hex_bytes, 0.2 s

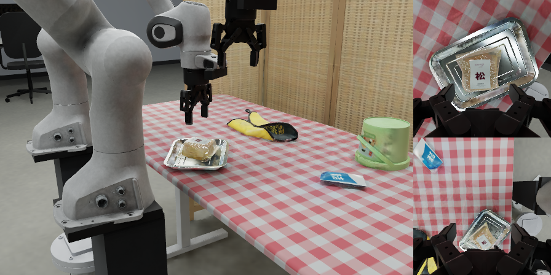R 76 142 998, -4 100 -1, -87 -4 -49, 85. L -33 325 1162, 0 100 0, -49 0 -87, 85. Camera 444, 0 31 95, 100 1 0

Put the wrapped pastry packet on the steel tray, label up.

done
